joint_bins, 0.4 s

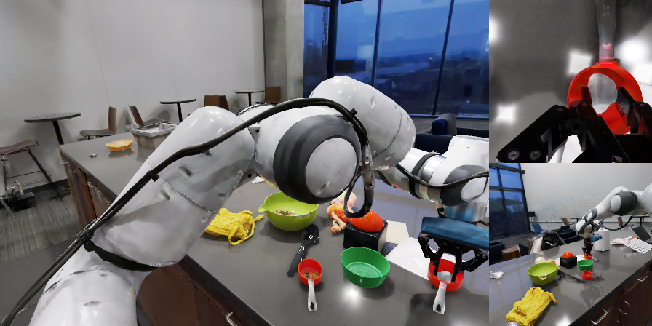R joints -24 44 2 -77 -1 121 -28, 684 -281 34, 0 0 -100, -10 99 0, 32. Camera -34 -334 537, 66 68 -32, 71 -71 -6

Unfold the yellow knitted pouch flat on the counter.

128 128 128 128 128 128 128 116
